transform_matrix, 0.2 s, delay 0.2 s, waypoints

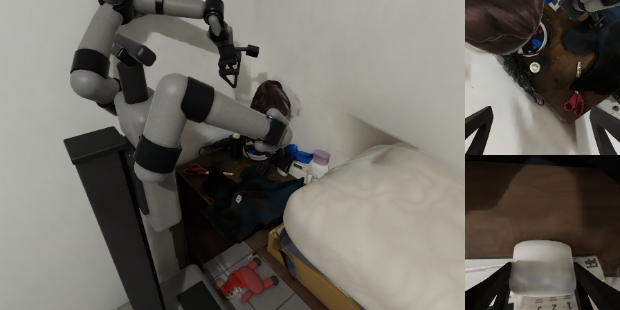R 542 -15 32, 41 1 -91, -2 100 1, 53. L 399 146 414, 30 -2 -95, -66 -73 -19, 89. Camera -196 -680 763, 48 67 -56, 82 -58 0
right matrix: -0.913 -0.018 0.408 0.542 -0.014 1.000 0.012 -0.015 -0.408 0.006 -0.913 0.032; gripper: 0.053
left matrix: 0.691 -0.656 0.304 0.399 -0.684 -0.729 -0.021 0.146 0.235 -0.193 -0.953 0.414; gripper: 0.089

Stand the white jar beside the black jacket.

right matrix: -0.915 -0.021 0.402 0.542 -0.018 1.000 0.010 -0.015 -0.402 0.002 -0.916 0.058; gripper: 0.047
